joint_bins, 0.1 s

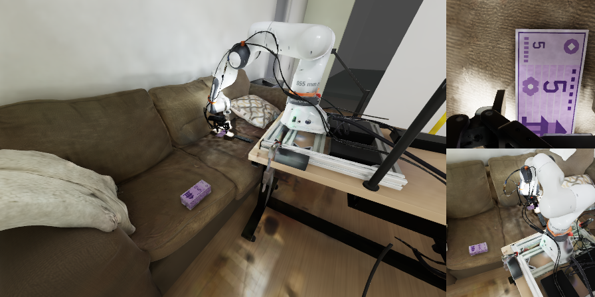R joints -3 82 -14 -79 28 152 58, 562 -187 151, -11 -1 -99, 99 1 -11, 87. Camera -76 812 779, 44 -70 -56, -85 -53 0

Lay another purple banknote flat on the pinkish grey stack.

128 128 128 128 128 128 128 249
